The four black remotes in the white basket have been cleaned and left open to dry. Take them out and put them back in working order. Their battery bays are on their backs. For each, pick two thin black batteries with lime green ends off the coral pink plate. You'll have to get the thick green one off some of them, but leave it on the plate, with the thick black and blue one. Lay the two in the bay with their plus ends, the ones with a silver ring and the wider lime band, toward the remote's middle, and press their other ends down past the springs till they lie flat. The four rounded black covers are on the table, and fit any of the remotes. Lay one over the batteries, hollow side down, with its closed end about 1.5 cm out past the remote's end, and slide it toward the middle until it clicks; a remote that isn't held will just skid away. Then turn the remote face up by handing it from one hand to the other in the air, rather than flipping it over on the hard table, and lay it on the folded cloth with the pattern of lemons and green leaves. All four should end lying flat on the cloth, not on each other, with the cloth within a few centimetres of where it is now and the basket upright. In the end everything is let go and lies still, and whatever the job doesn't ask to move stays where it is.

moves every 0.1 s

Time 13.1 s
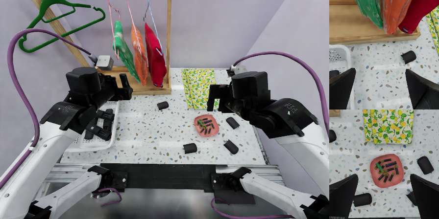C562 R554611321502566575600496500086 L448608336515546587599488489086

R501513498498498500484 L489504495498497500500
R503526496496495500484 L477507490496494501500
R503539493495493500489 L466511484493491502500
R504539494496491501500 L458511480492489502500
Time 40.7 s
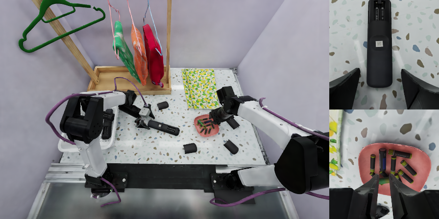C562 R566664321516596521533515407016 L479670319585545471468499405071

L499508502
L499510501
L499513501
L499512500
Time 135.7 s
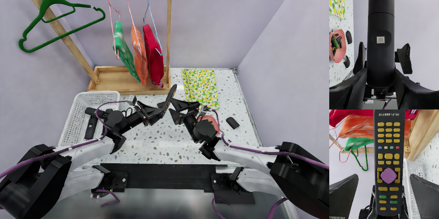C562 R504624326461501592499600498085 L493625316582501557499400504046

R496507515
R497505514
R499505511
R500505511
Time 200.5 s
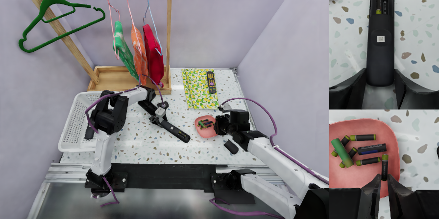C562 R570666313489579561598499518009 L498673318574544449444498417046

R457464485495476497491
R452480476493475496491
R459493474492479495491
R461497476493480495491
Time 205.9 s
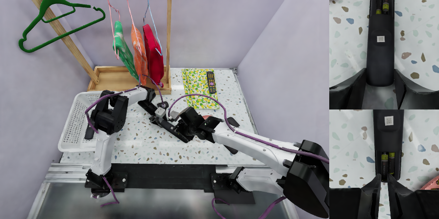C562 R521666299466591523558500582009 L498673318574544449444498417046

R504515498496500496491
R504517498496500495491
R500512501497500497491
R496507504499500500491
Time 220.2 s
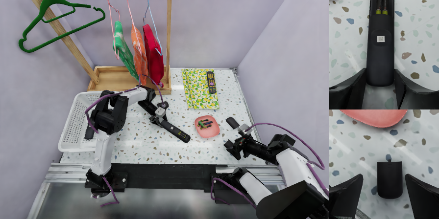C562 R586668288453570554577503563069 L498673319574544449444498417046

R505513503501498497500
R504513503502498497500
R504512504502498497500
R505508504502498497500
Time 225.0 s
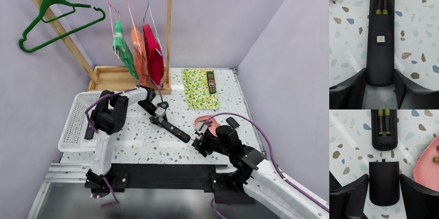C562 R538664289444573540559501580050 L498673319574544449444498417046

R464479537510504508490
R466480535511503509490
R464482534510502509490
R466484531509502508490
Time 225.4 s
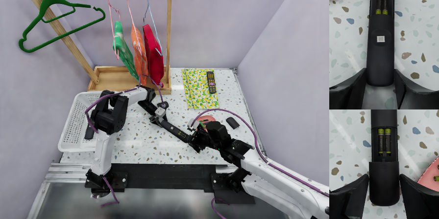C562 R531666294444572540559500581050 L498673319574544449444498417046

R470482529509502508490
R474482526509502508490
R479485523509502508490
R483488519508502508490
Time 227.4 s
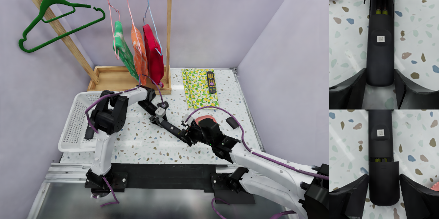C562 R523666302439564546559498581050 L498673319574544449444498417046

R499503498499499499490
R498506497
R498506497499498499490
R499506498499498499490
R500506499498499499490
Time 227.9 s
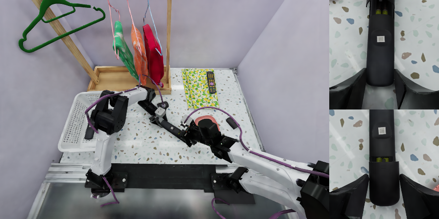C562 R523668302439565545559498581050 L498673319574544449444498417046

R500506499
R501506498498499499490
R500503499
hold
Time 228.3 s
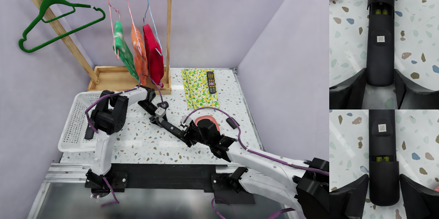C562 R523669301440567544559499581050 L498673319574544449444498417046

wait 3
R500503498499499499490
R501506498498499498490
R501506498498499498490
R501507498498499498490
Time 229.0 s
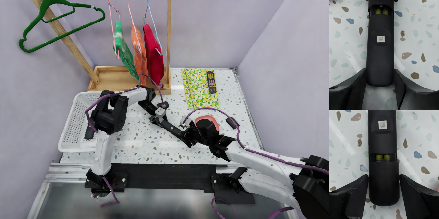C562 R523671301441569543559500581050 L498673319574544449444498417046

R501506498498499498490
R501507497498499498490
R501506498498499498490
R501504498
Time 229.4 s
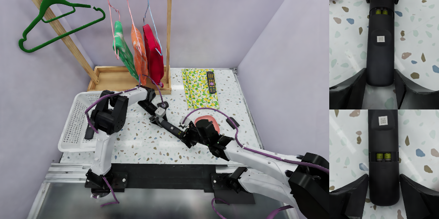C562 R523673300442570541558500581050 L498673319574544449444498417046

R501502499
R501502499
R501502499
R501502499
R501502499
R501502499
R501502498
R501502499
R501502499
R501502499
R501502499
R501502499
R501502499499499499519
R501502499499499499519
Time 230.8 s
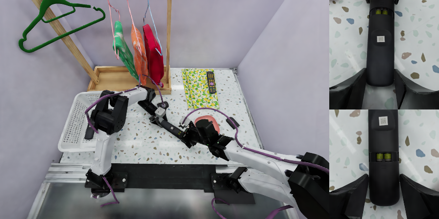C562 R523673300442571541558501581058 L498673319574544449444498417046

R501502498499499499518
hold
R498495502
R498495502
R498495502
R498495502
R498495502
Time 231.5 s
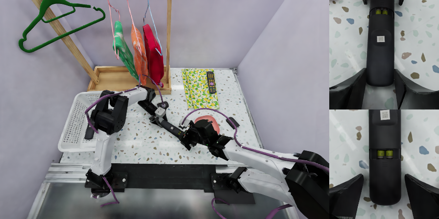C562 R524675299443572539557501582068 L498673319574544449444498417046

R498486502
R497477502
R497467503502497504500
R497462503503494506500
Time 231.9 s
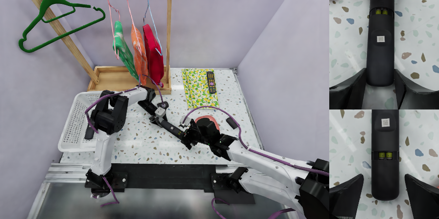C562 R523668300440570540556501583068 L498673319574544449444498417046

R500467498502489508500 L498489497500496500490
R502472494502485509500 L497479494501493500490
R503478489502483510468 L490479482501487500490
R501481485502482510468 L486479477502481499490
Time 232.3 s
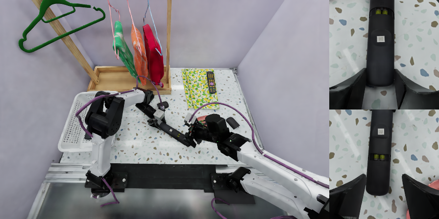C562 R524659299431563535547502588048 L495671312575545452448495415046

R499485485502484509478 L488484482503481498490
R501494481502484509500 L489490487504479497490
R503502478502484509500 L490496490505477496490
R505508478501486508500 L490499489503480496490
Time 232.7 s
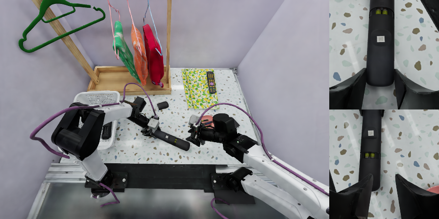C562 R525654296421555528535502594036 L488670300581547466465494407046

R504516479501485508500 L490496489504479496490
R502519483502484509500 L490493493506478496490
R501519487502486509500 L490496493506479496490
R499520489502485510500 L490495492505479496490
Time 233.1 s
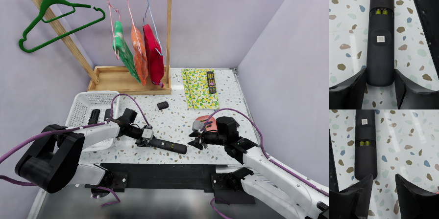C562 R527659292415549519523503597036 L482670290586548481482494402046

R497517491503485510500 L492495497506480496490
R497516492504486510500 L491497495505481497490
R498513493504489508500 L494495501505485497490
R498513492504488509500 L497498507505486497490
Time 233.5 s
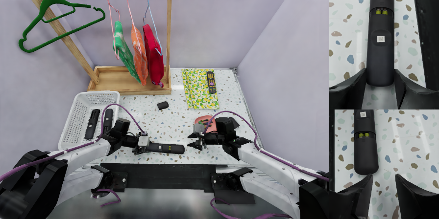C562 R526663291410543510513502599036 L478671284588548495497495400046

R498514493504488510500 L498502509505488497490
R499517492503488509500 L498506506504488497490
R499514491502489508500 L499504507504490497490
R499510491503490508500 L499502510504492499490
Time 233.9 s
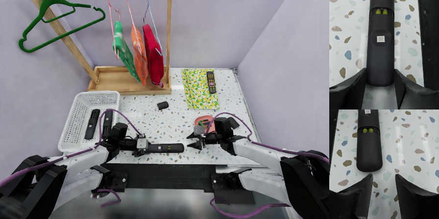C562 R526668290408538503503501600036 L478673283589545502504496400046

R499508492503491508500 L499500512504493500490
R499509493502492508500 L499499512504494501490
R499509494502492508500 L499500511504495501490
R499507495502492507500 L500500510503496500490
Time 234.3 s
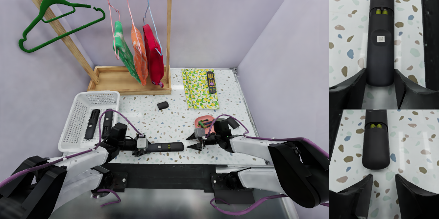C562 R526671289406534497497499600036 L477673284589545505507497400046

R499502497502494506500 L500500509503496500490
R498498498501496505500 L500500508503497500490
R499497497500497504500 L500500505
R500499496498498503500 L500499504
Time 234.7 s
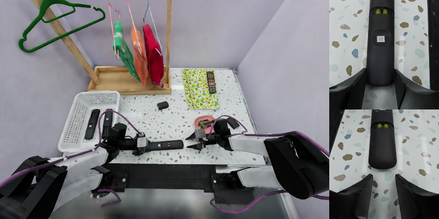C562 R526672289405532495493495600036 L477673286589546508510499401046

R500500496497499503500 L501500502
R500500496497499502500
R500500497497500501500
hold
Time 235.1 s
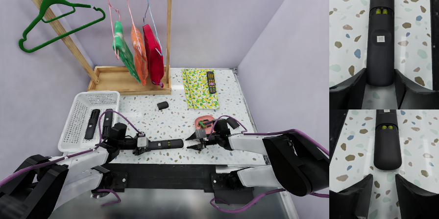C562 R526671289405529494492496600036 L477673287589545509511500401046

hold
hold
hold
hold
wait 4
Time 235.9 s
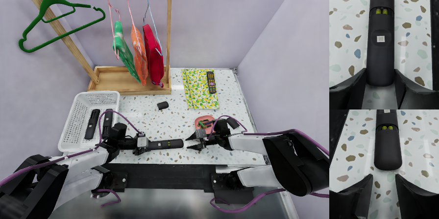C562 R526671288405529494492497600036 L477673287589545509511500401046

hold
hold
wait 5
R498501502500499500500
R496502504499499500500
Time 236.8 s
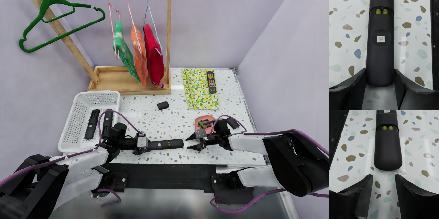C562 R526671288405529494493498600036 L477673287589545509511500401046

R494503505498498500500
R492503507
R490501507
R488499504
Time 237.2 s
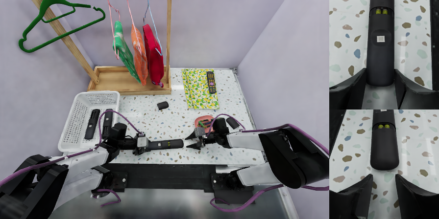C562 R525672290405529493493500600036 L477673286589545509510500401046

R487499502
R487500501
R488502500
R489503499
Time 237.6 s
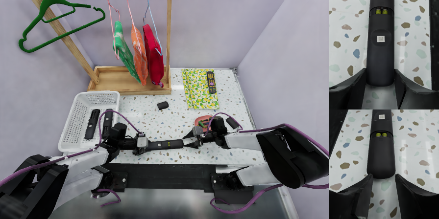C562 R521671291404527492491499600036 L477673286589545509510499401046

R493505497
R496506497499501497500
R499507496498501497500
R499508495499500497500
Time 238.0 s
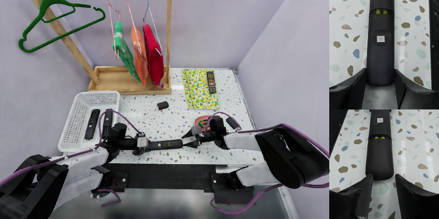C562 R520670292404527492492499600036 L477673286589545509510499401046

R499508495499500497500
R499508495499500497500
R500507495
R500505497
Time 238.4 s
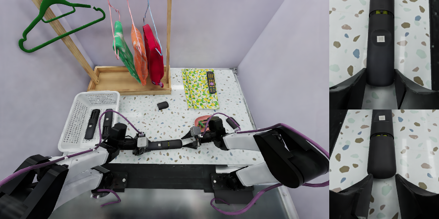C562 R520672290405529492492500600036 L477673286589545509510499401046

R501502499
R500501500
hold
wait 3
R495497498501497502500 L502498499500501499490
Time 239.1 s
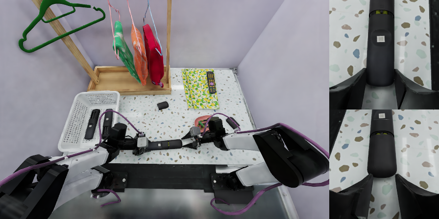C562 R520672290405530492492500600036 L477673286589545509510499401046

R489494496502495503500 L504497498500502498490
R485489492503492506500 L507495495500505497490
R482484490504489509500 L510492493501507495490
R478478486505485512500 L514489490501509493490
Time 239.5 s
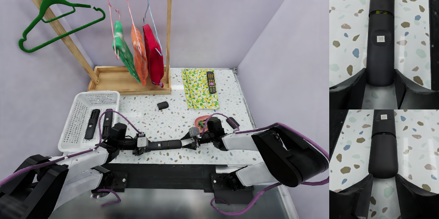C562 R519672289405530491491501600036 L477673286588546509510499401046

R474473482507481515500 L518486488501512491490
R472470479507479516500 L520484486502513490490
R470467476508477518500 L522482485502515489490
R469465475508476519500 L523481484502515488490
R468463473508474520500 L524480483502516488490
R467461471509473521500 L525479481502517487490
R466459470509472522500 L526478480502518487490
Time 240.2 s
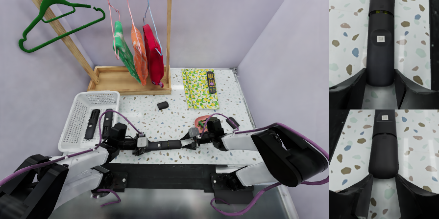C562 R518672289405529490490500599036 L477673286588546508510498401046

R465458468509471523500 L527478480502519486490
R464456467509470523500 L528477479502519486490
R464457467508470523500 L527477479502519486490
R464457467508470523500 L527477479502519486490
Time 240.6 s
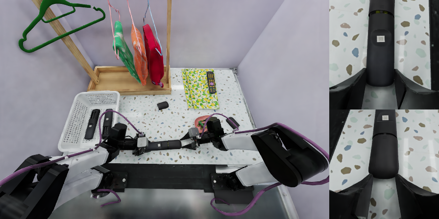C562 R518672289405530490489500599036 L477674286588546508510498401046

R465457467508471523500 L527477479502519486490
R465457467508471523500 L527477479502519486490
R468461471507474521500 L522481484502515489490
R471465476506478519500 L517486490502511491490
R475469480506481516500 L517485489502511491490
R478474485505484514500 L517485489502511491490
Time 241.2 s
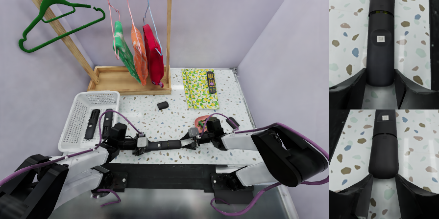C562 R518672289405530489489500599036 L477674286588546508510498401046

R483479489504488511500 L514488492502509493490
R486483493503491509500 L511490494502507494490
R489486495503494507500 L509491496501505495490
R491488497502495506500 L508493497501504496490
R493491499502497505500 L506494498501503497490
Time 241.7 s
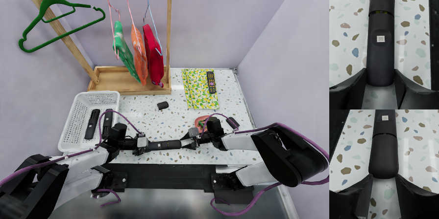C562 R518672289405530490489500599037 L477674286588546508510498401046

R495492500502498504500 L505495499501502497490
R497494501501499503500 L504495500501502498490
R499496503501500502500 L502496501501501498490
R500498504500501501500 L501497502501500499490
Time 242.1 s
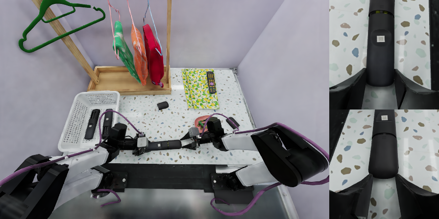C562 R519672289405529491490501600037 L477673286588546508510498401046

R501499504501501500500 L500498502
R500499504 L501498502
R500499504 L501498502
R500499504 L502498501
R500499504 L501498501
R500499504 L501498502
R500499504 L501498502
R500499504 L501498501
R500499504 L502498501
R500499504 L501498501
R500499504 L501498501
R500499504 L501498502
R500499504 L501498501
R500499504 L501498501
R495497499502500501500 L503496500
R491495494502498503500 L506495499502503498490
R486491489503494505500 L509492497502505496490
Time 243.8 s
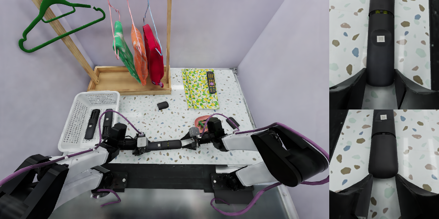C562 R519672289405529492492501600037 L477673286588546508510498401046

R481487484503489508500 L513489495503507494490
R477482478503484510500 L516486492503510492490
R472477472504480513500 L520483490504512491490
R470475468504477514500 L522481488504514489490
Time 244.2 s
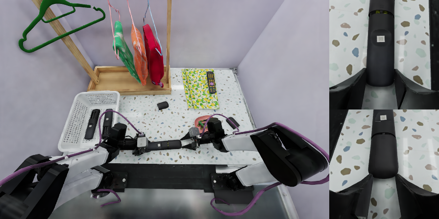C562 R519672289405529492492501600037 L477673286588546508510498401046

R468472464505475516500 L524479487504515488490
R467470462505473517500 L526478485504516488490
R466468460504472518500 L527477484504518487490
R465467458504471518500 L528476483505518486490
R464466456504470519500 L529475483505519486490
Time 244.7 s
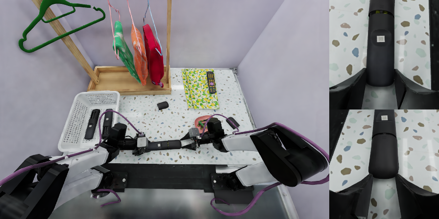C562 R518672289405529491491500600037 L477673286588546508510498401046

R463464454503469520500 L530474482505520485490
R462463452503468520500 L531473481505521485490
R462463452503468520500 L531473481505520485490
R462463452503468520500 L531473481505520485490
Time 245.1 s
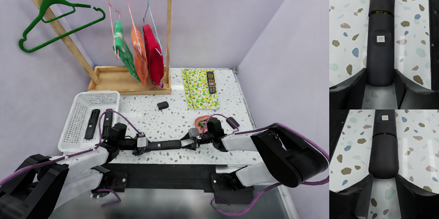C562 R518672289405529491490499600037 L477674286588546508510499401046

R462463453503468521500 L531473481504520485490
R462464453503469520500 L531473481504520485490
R466467458502472518500 L525478486504516488490
R469471464502476516500 L519484491503511491490
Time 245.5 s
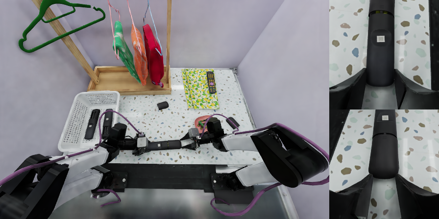C562 R518672289405530490490499599037 L477674286588546508510499401046

R472475469502480514500 L519483491503511491490
R475478475502483512500 L519483490503512491490
R480483481502488510500 L515486493502509493490
R484486486501491508500 L512489495502507494490
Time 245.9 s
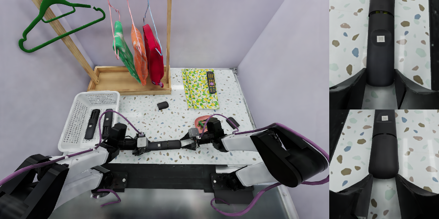C562 R518672289405529491491500600037 L477674286588546508510499401046

R487489489501493506500 L510491497502505495490
R489491492501494505500 L508492498501504496490
R491493494501496504500 L507493499501503497490
R492494496501497503500 L506494499501502497490
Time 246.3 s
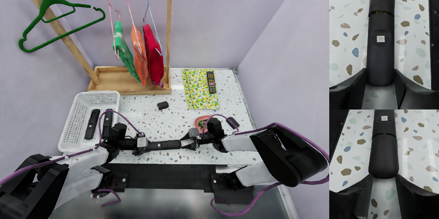C562 R518672289405529492491500600037 L477674286588546508510499401046

R494496497501498502500 L504495500501501498490
R496497499501499501500 L503496501
R498499501501501500500 L502497501500500499490
R499500503500502500500 L500498502500499500490
R499500502 L500498502
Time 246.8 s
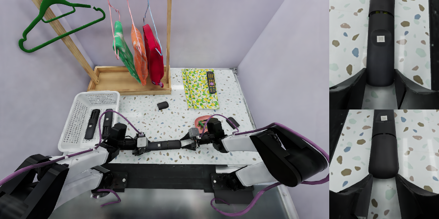C562 R518672289405529492492501600037 L477673286589546508510499401046

R499500502 L501498502
R499500502 L501498502
R499500502 L501498502
R498500502 L501498502
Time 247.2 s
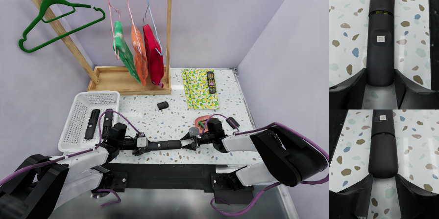C562 R519672289405529493493502600037 L477673286589546508510499401046

R498500501 L501498502
R497500501 L501498502
R497500501503500500500 L501498502
R497500501503500500500 L501498502
R497500501 L501498502
R497500501 L501498502
R497500501 L501498502
R497500501 L501498502
R494497498503498501500 L503497501501501499490
R491495494503496502500 L505495500501502498490
R486491489504492505500 L509492497501504496490
R481487484505488508500 L513489495502507494490
R476482478505483510500 L516486492502510492490
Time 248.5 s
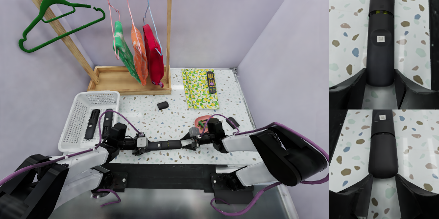C562 R519673289404529493494502600037 L477673286589546508510499401046

R472477472506479513500 L520483489503512491490
R469474468506476514500 L522481488503514490490
R467472464506474516500 L524479486503515488490
R466470462506472516500 L526478485504516488490
